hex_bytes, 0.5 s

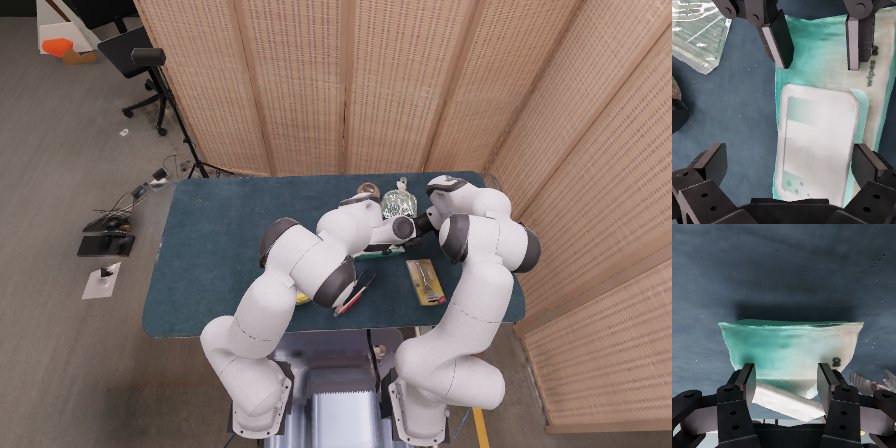R 266 1191 675, -76 64 -15, 20 1 -98, 44. L 191 1161 665, -7 90 43, 19 43 -88, 85. Camera 1242, 2 85 53, 100 -2 0

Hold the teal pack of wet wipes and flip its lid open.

8008008008008008007C77F87BA72B80E81380B000
